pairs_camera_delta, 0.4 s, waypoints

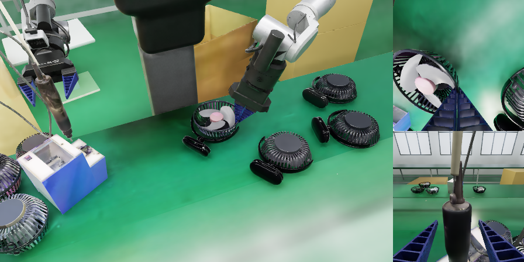R -343 -76 735, 33 69 -65, -94 26 -21, 72. L 126 -34 950, -25 64 73, 88 47 -10, 4. Camera 700, -6 -73 -68

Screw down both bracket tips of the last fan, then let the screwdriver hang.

R: position x=-1 y=-1 z=+0 rotation rx=+0.0 ry=+0.0 rz=+0.1 grip=+1 | L: position x=+6 y=+7 z=+13 rotation rx=+0.1 ry=-0.9 rz=-0.3 grip=-4
